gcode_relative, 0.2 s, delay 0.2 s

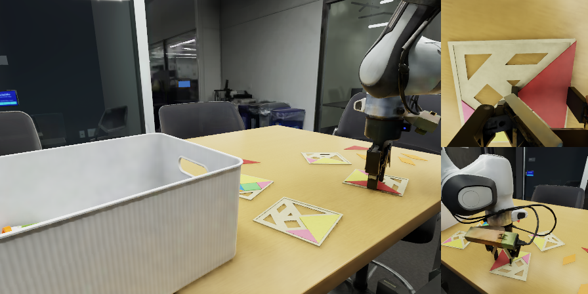R 387 -92 13, 0 0 -100, -34 94 0, 59. Camera 26 535 273, 86 -45 -26, -47 -88 -2

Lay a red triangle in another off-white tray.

G91 G1 X-0.3 Y0.2 Z0.0 A0.0 B0.0 C0.0 S18.4
